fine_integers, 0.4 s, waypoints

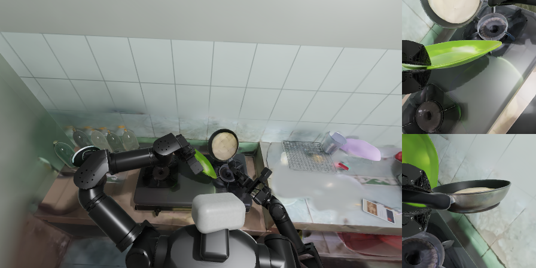R 498 -116 331, 79 53 -31, 11 -62 -78, 26. L 456 127 438, 31 -9 -95, -58 77 -26, 4. Camera -89 49 1310, 64 3 -76, 7 -100 3
49784,-11630,33093,-20006,3736,-10537,2592,45633,12697,43850,-9375,27023,-2697,376

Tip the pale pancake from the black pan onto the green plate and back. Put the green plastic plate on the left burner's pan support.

49522,-11190,33118,-20401,2955,-11051,0,47003,11302,45685,-9380,27190,-1883,0
